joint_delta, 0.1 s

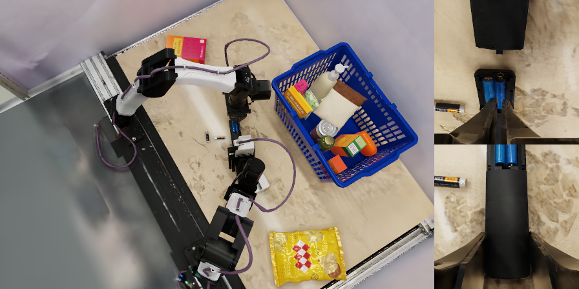R joints 35 106 38 35 -28 -17, 302 -10 19, 34 81 -48, 92 -39 0, 38. L joints -27 124 98 -66 -2 -94, 350 91 39, -3 4 -100, 92 -38 -4, 4. Camera 104 -206 1184, 12 21 -97, 86 -51 -1

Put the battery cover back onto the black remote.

R498501504493504500462 L546479515476505554501
